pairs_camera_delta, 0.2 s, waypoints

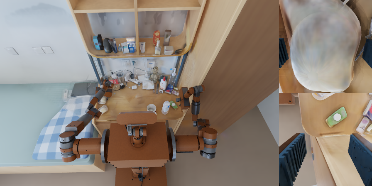R 348 79 1231, 1 33 94, -2 -94 33, 47. L -385 55 1541, -26 54 80, 97 12 23, 82. Camera 1339, -2 -55 -83

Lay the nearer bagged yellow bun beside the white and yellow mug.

R: position x=-1 y=-4 z=+0 rotation rx=-0.2 ry=+0.0 rz=-0.2 grip=+1 | L: position x=-2 y=+5 z=+6 rotation rx=-0.2 ry=+0.2 rz=+0.5 grip=-1
